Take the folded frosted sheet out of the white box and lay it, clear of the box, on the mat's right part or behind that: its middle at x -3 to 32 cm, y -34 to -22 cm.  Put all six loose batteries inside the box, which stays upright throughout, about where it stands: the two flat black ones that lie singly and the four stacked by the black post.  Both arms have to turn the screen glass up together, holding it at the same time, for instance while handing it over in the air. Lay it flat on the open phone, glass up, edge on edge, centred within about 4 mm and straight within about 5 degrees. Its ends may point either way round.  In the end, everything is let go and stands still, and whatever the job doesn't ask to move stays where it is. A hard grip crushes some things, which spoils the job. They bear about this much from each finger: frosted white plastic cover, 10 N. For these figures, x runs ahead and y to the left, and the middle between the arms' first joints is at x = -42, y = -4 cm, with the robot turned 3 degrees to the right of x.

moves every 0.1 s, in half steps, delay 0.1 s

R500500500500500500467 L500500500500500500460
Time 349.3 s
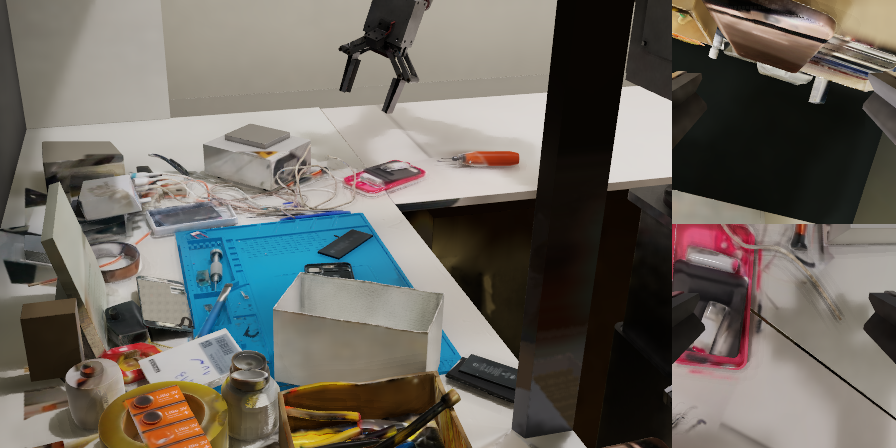C525 R506611617469595496423477559082e533567669 L564612387410538478535531411082e673554355

R504504501500500498467 L498496500500500500460
R504504501500500498476 L498496500500500500460
R502502500500500500494 L498498500500500500460
L499498498500500500468
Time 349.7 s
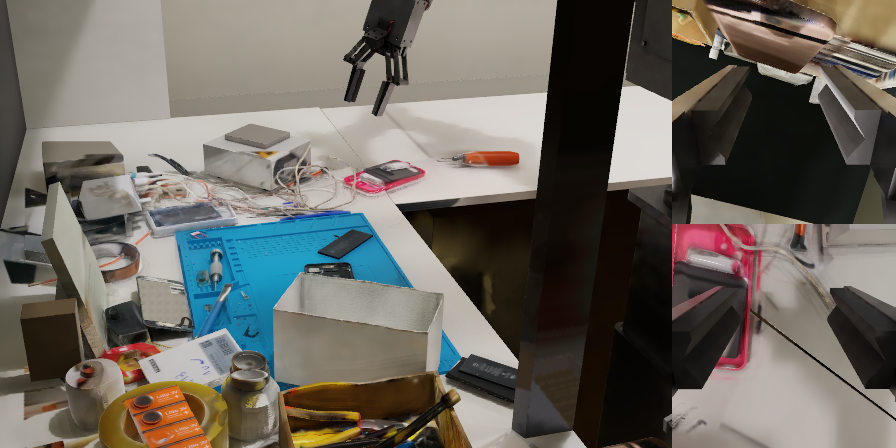C525 R506611617469595496423478559050e533567669 L564612387410538478535531411033e673554355

R502502500 L499498498500500500482
hold
hold
hold
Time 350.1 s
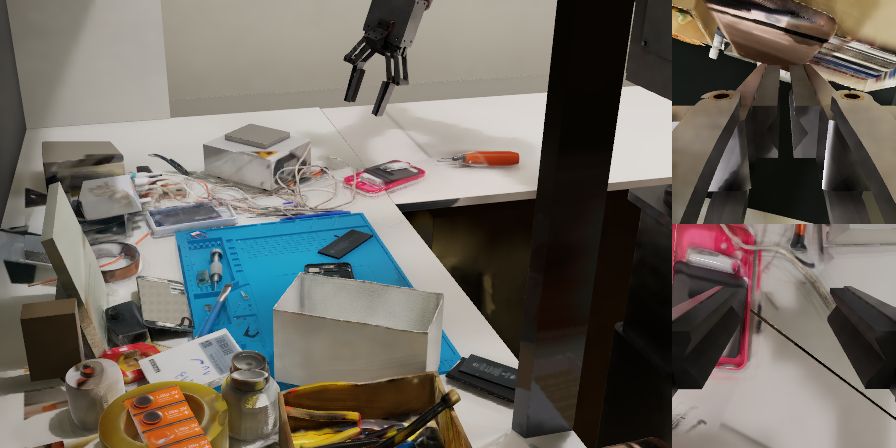C525 R506611617469595496423478559050e533567669 L564612387410538478535531411006e673555356

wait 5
L501500502505496503500e501510504
L510496511522484510500e502530515
L517490523542472515500e503554528
L523486533557464520500e502572542
L527484540568458525500e495584552
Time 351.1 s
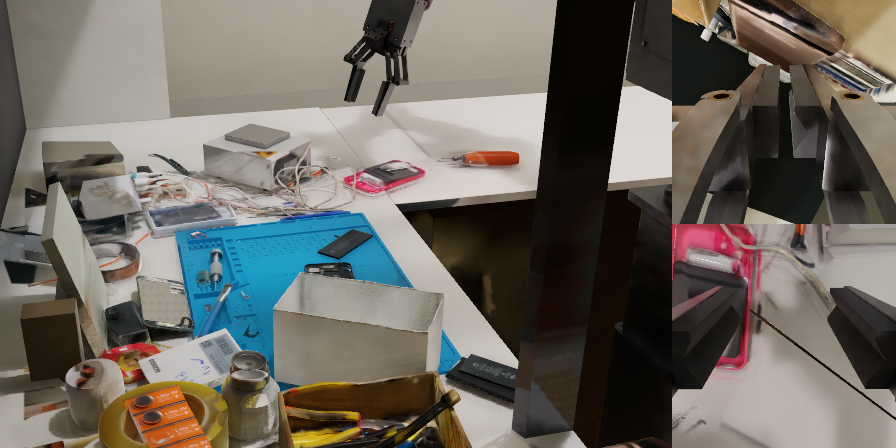C525 R506611617469595496423478559050e533567669 L568610391411536471545557431006e673564361

L532486545572456526500e489590559
L531486549572458526500e482586564
L528488546564466522500e477574558
L521492538549474517500e478556546
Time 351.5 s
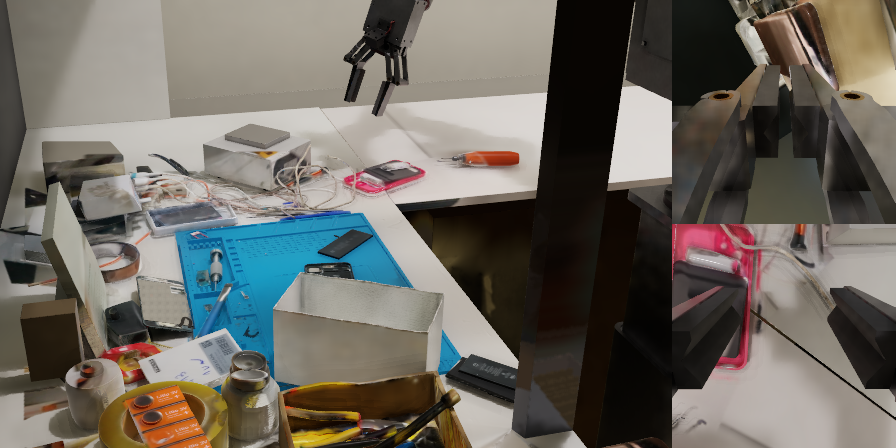C525 R506611617469595496423478559050e533567669 L574608399414537464546586478006e672578371

L513494524529484509500e486534532
L503496511511494505500e495514513
hold
hold
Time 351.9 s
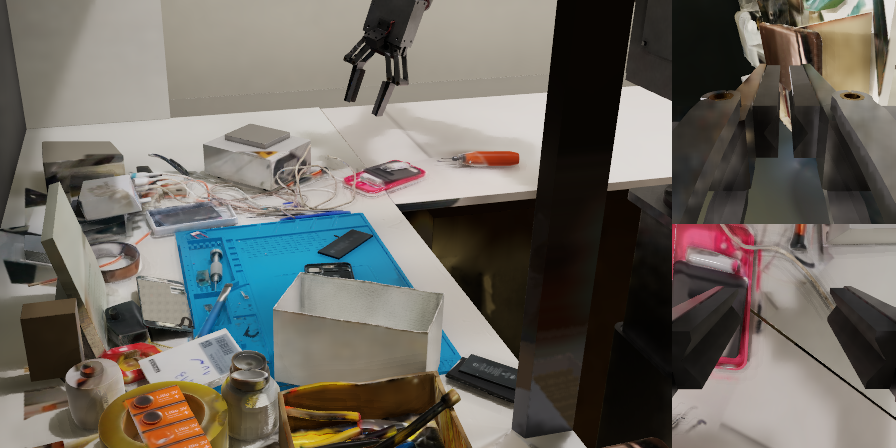C525 R506611617469595496423478559050e533567669 L577607403416538463542591499006e669585376

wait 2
L498504508504500501500e496504501
L492512531516500504500e483518510
L483520560527500509500e466536522
L472524588536502513500e446548534
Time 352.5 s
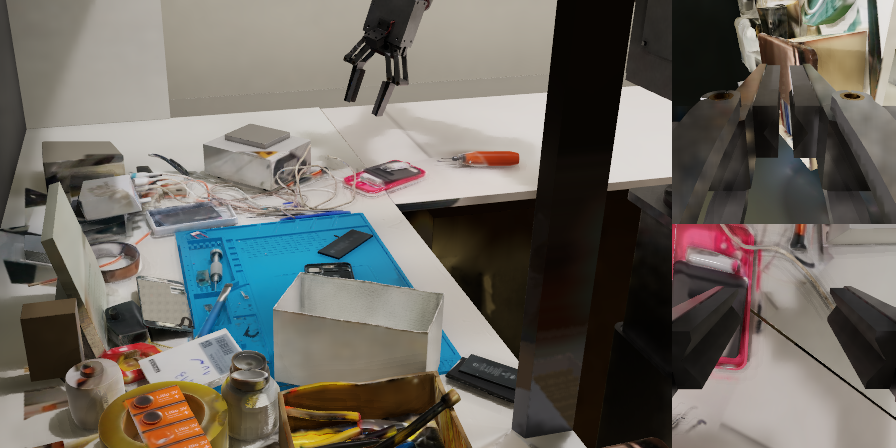C525 R506611617469595496423478559050e533567669 L576609407415539466540592506006e666587378

L463522612544506515500e428556542
L459516630547508518500e414556548
L457506638547510518500e403552556
L457496638545512518500e397544559
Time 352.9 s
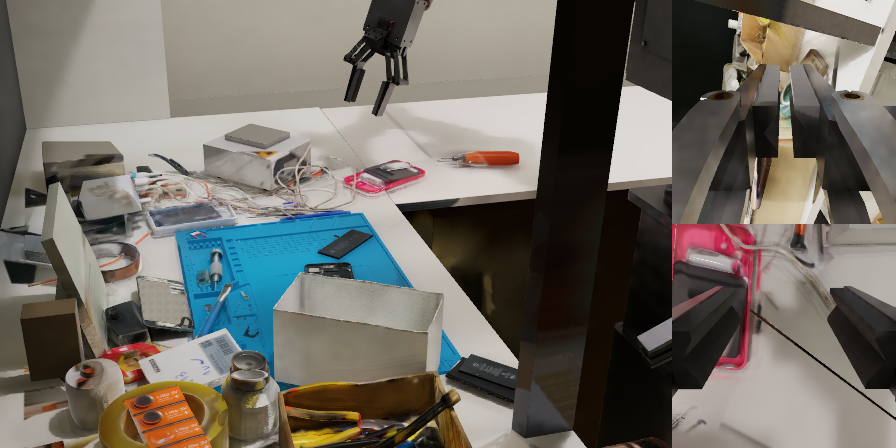C525 R506611617469595496423478559050e533567669 L569614431410539482530588535006e652598387

L461486630541514518500e397532557
L466480617535514517500e404520552
L473480598527512515500e416512547
L481482574520510511500e435506537
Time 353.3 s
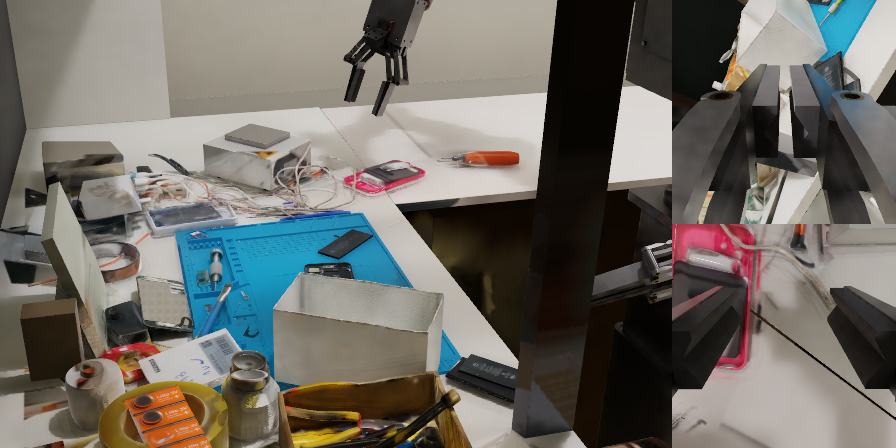C525 R506611617469595496423478559050e533567669 L562612458404530501525577559006e632604398

L489488543511508507500e460502521
L494494515e484500506
L497498503
hold
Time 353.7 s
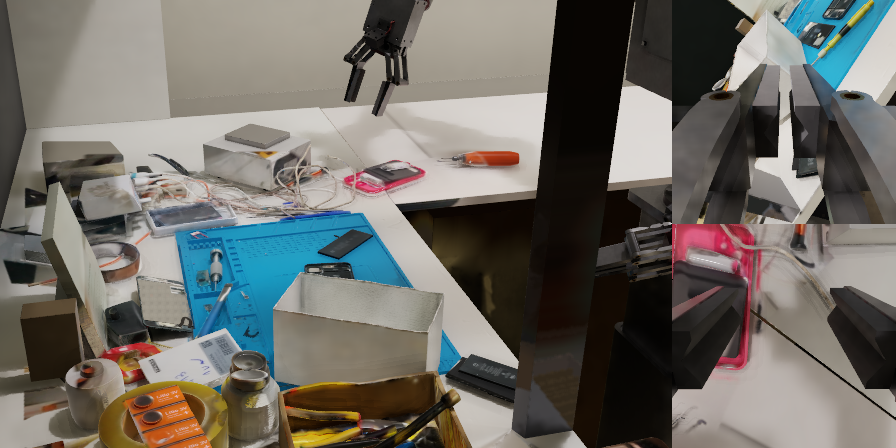C525 R506611617469595496423478559050e533567669 L561610464404527506524575562006e625604402

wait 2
L494500499502498500500e499500504
L481500493506492500500e490500506
L463502484513486497500e481498510
L444502478521480497500e470496511
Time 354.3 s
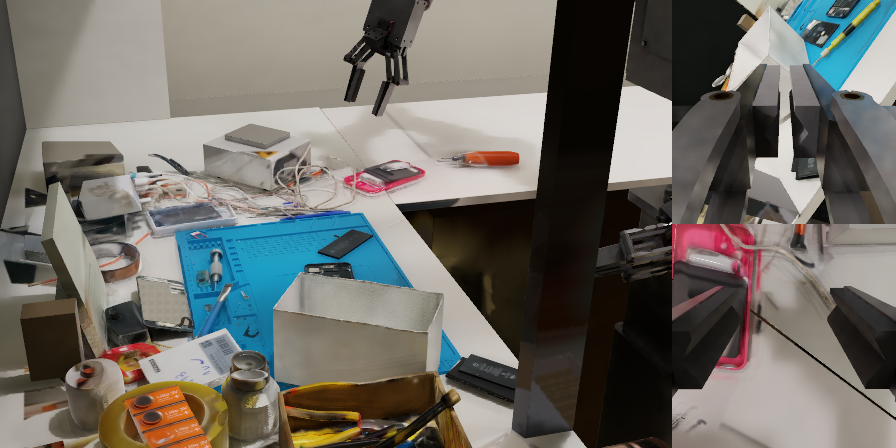C525 R506611617469595496423478559050e533567669 L558610463404527503523572565006e624604403

L427500469527474499500e462494513
L416498464533470498500e454492517
L411496459540466496500e450490520
L410494457547462495500e447488524
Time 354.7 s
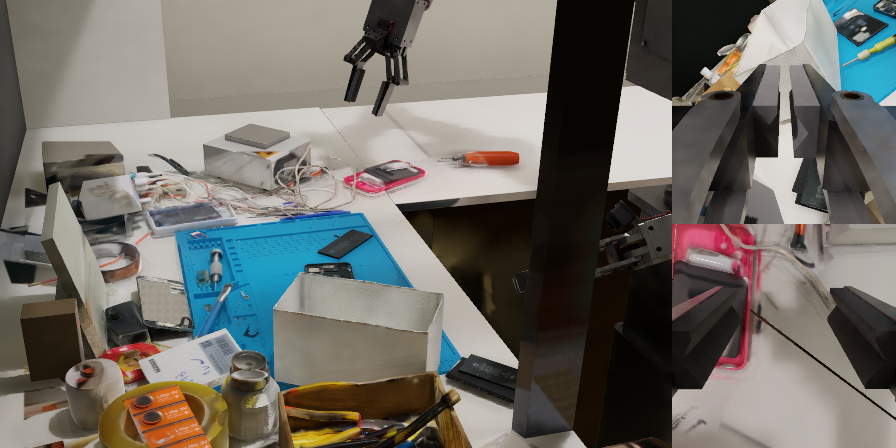C525 R506611617469595496423478559050e533567669 L543611456405530490509554583006e616603405

L410494457553458495500e446484528
L415494460557456494500e444482527
L422494466562456493500e442478527
L430494474565458494500e445476523
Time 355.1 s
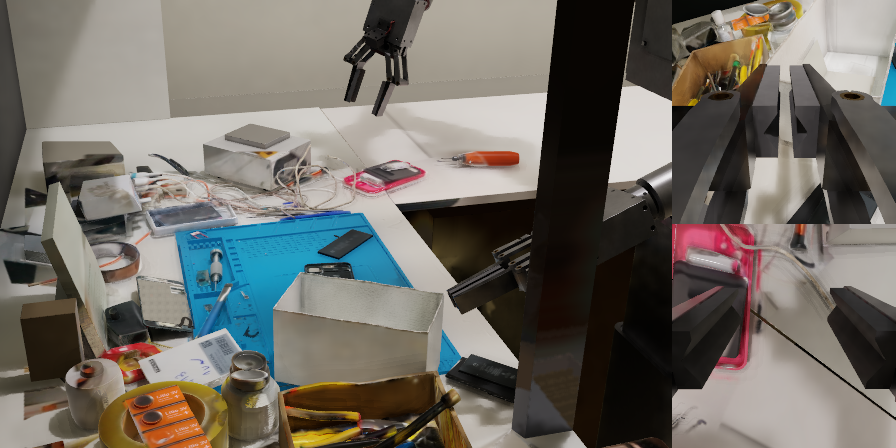C525 R506611617469595496423478559050e533567669 L523611445414544475477511597006e603599411

L439494487567460494500e447474524
L451496498566460492500e450474525
L460494513566464490500e454472528
L469492525565468489500e459474525
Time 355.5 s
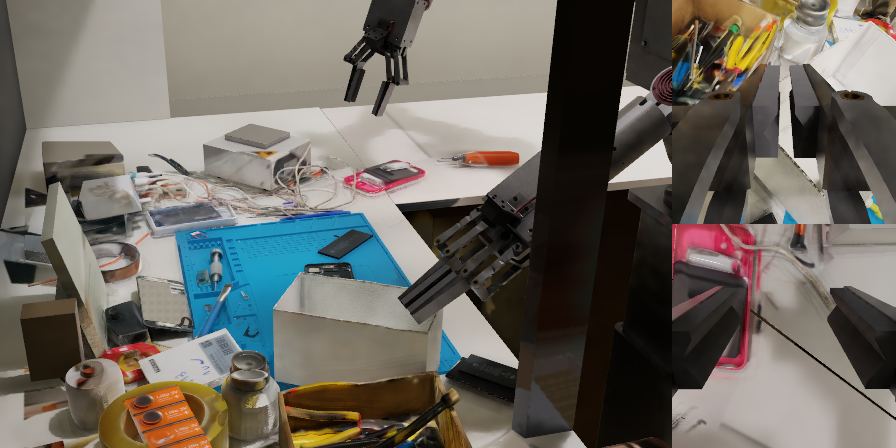C525 R506611617469595496423478559050e533567669 L513611444425562477449467579006e593594416

L476492531558470490500e463474524
L482490537552474490500e467476523
L488488538546480489500e473478518
L493488535537486491500e480482515
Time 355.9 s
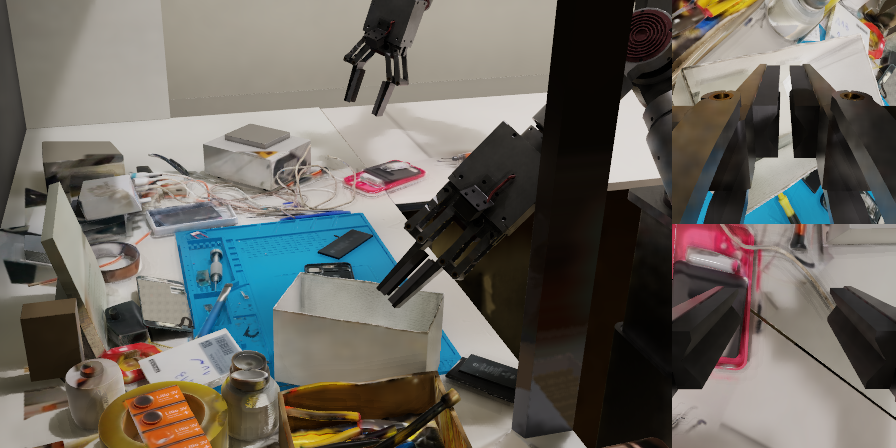C525 R506611617469595496423478559050e533567669 L509610450433573488433447553006e588590419

L495490528526490494500e485488511
L498494518516494496500e492492508
L499496506505498497500e495496505
hold
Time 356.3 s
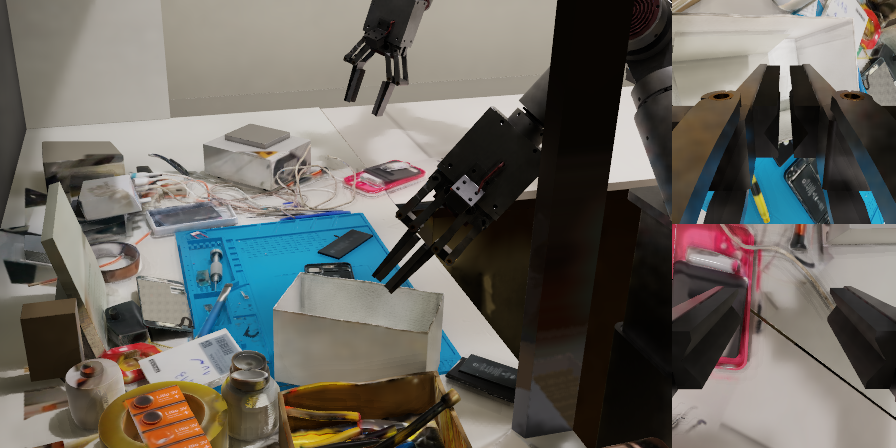C525 R506611617469595496423478559050e533567669 L509609454437577496428443539006e585588421

hold
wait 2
L493510504e501502494
L471534509500500502500e502504482
L450564512e504504466
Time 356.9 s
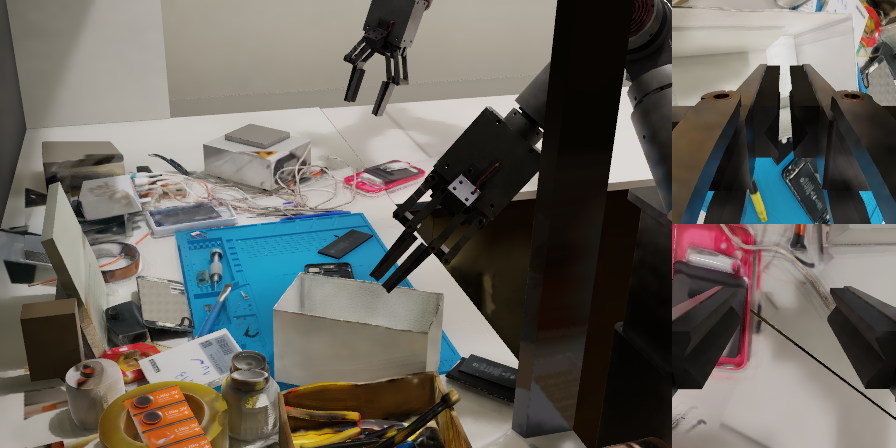C525 R506611617469595496423478559050e533567669 L506611456436577496428442538006e585587420

L442592502498502501500e503504455
L445604490e506504452
L457596481499500498500e504502460
L475566483e502500474
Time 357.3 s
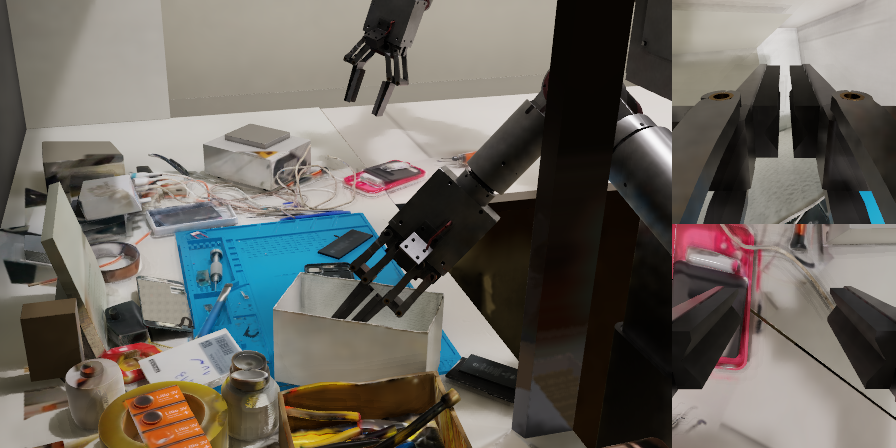C525 R506611617469595496423478559050e533567669 L495628457436576497429442539006e585588413

L490528489e501500488
L499506496
hold
hold
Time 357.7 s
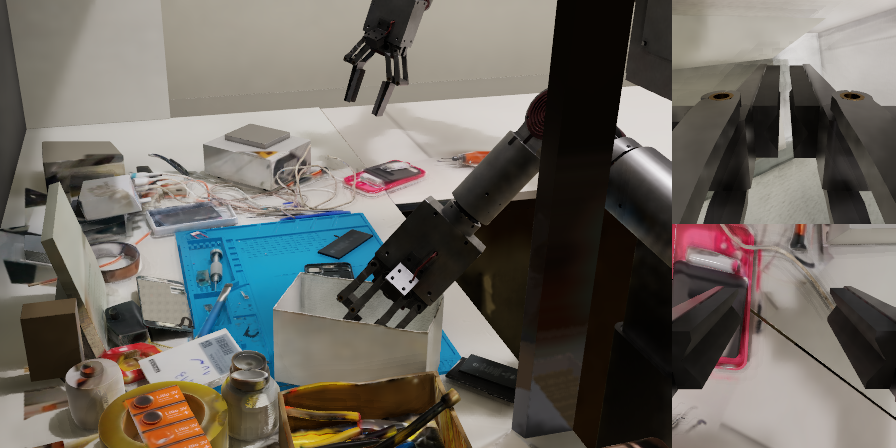C525 R506611617469595496423478559050e533567669 L493634455436577496428442539006e585588410

hold
L500502500
hold
L500502500
L500504500
L500504500
L500504500
hold
L500504500
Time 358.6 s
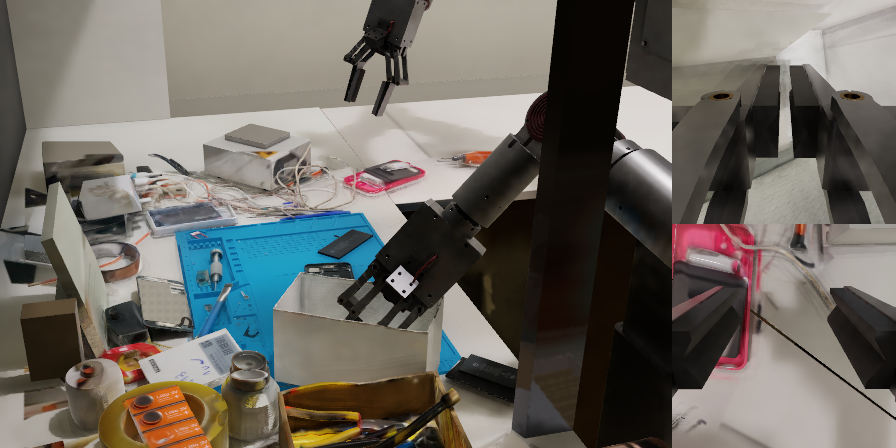C525 R506611617469595496423478559050e533567669 L493635455436577497428443539006e586588410

hold
L500504500
L500500500
hold
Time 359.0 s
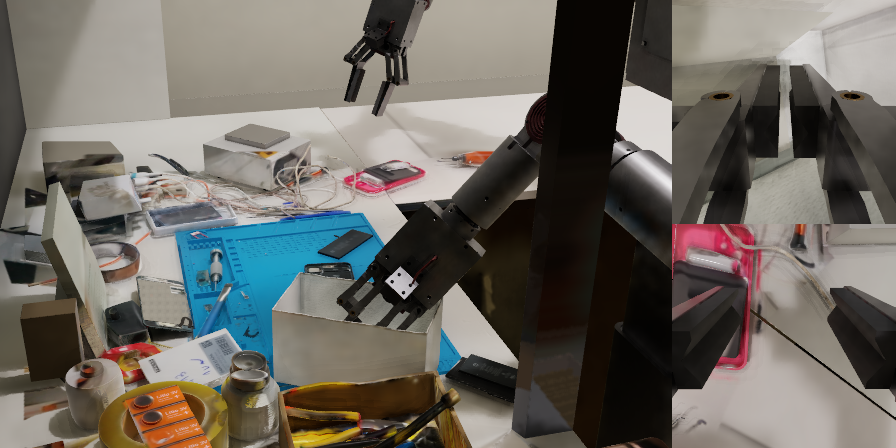C525 R506611617469595496423478559050e533567669 L493635455436577497428442539006e586588410

hold
hold
L500500506
L503500511
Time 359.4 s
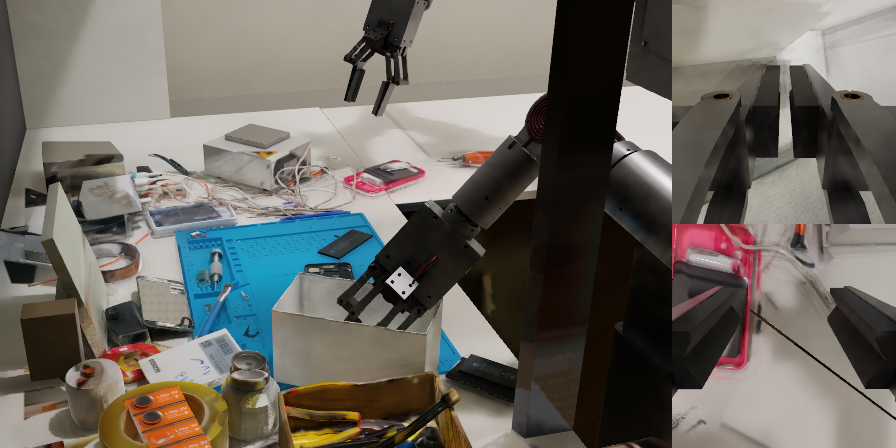C525 R506611617469595496423478559050e533567669 L493635455436577496428442539006e586588411

L505502514
L504500516
L504500516
L505500514
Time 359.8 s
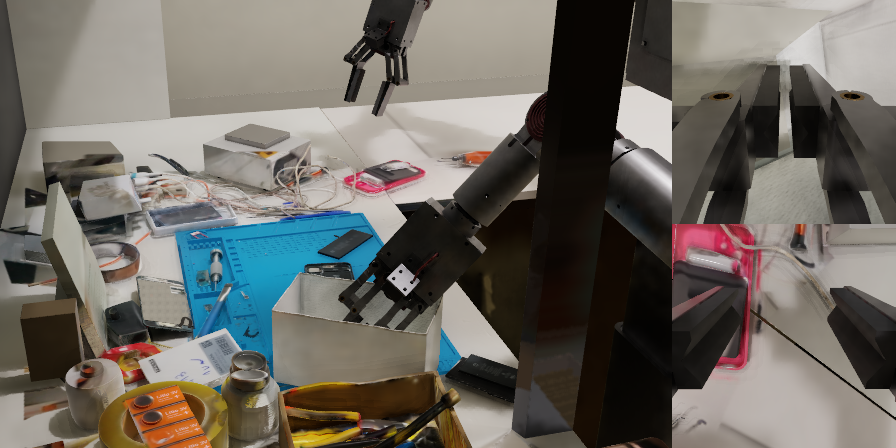C525 R506611617469595496423478559050e533567669 L494635457436577496428442539006e585588412

L504478509
L501456504
L500432502500500500511e467470500
L498416501500500500511e461462500
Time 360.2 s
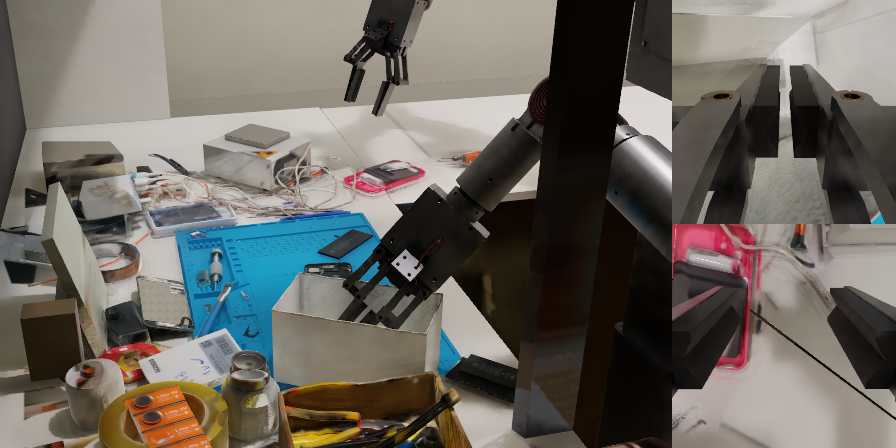C525 R506611617469595496423478559050e533567669 L495628459437578496428443539009e583586414

L496444501500500502507
L495480503
hold
hold
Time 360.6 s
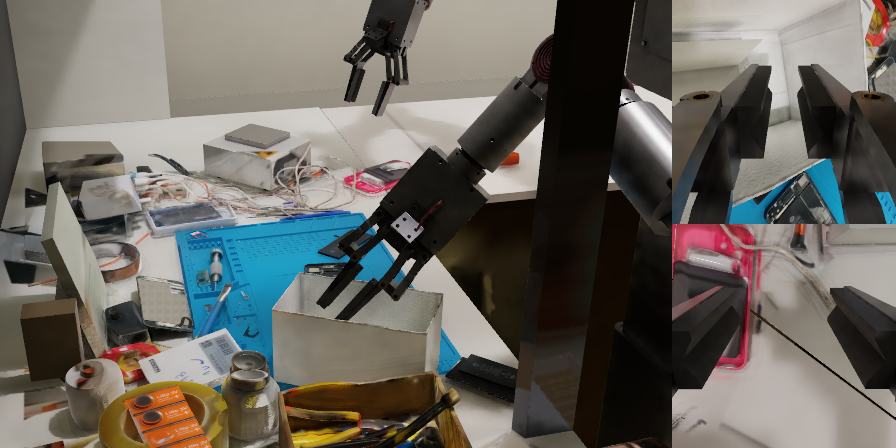C525 R506611617469595496423478559050e533567669 L494621459436577496428443539015e579582414

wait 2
L502500500500502500500e501502496
L502500499496506499500e503502497
L501502496492510500500e503502497
L502502499489516501500e503504495
L503502495484520500500e504504493
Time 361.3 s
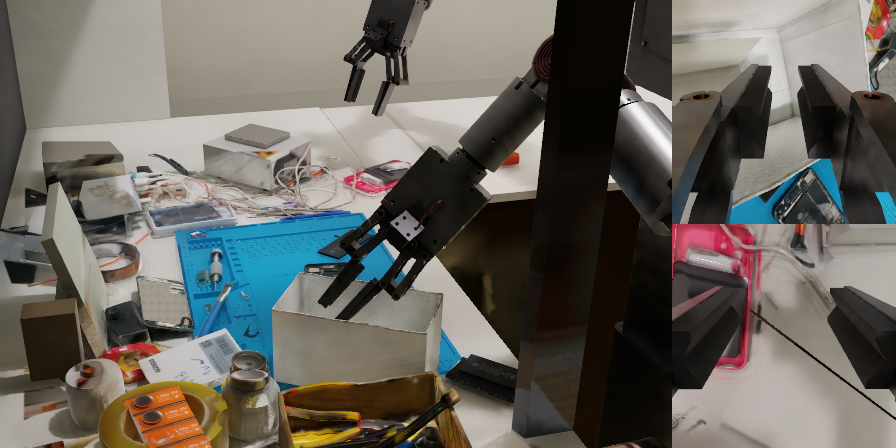C525 R506611617469595496423478559050e533567669 L495621459436577497432445548015e580583414

L504502493480522499500e503504495
L503502495477526500500e506504493
L503502495475530500500e506506491
L506502493473532499500e509508490
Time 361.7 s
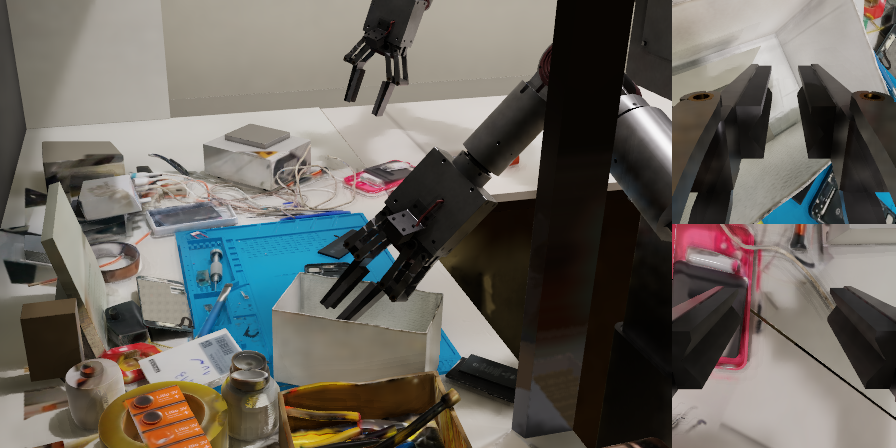C525 R506611617469595496423478559050e533567669 L495621458435576496441454566015e580583413

L506502491471534501500e509508490
L506502491469536500500e509508488
L506504491469538500500e509508488
L506504491467538500500e509508488
